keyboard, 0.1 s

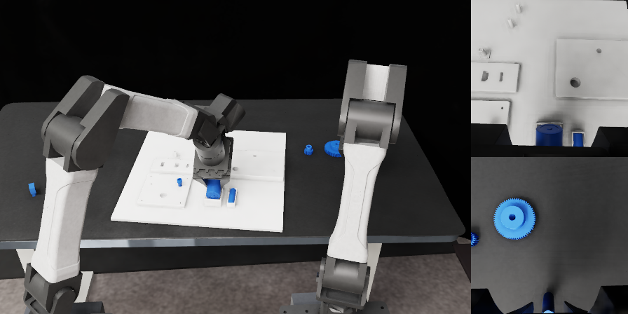R 286 727 961, 10 92 39, 97 1 -26, 36. L -52 729 888, 5 81 58, 100 1 -10, 29. Camera 776, 0 59 81, 100 0 0

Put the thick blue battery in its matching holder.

R> f1 x1 L> d1 x29
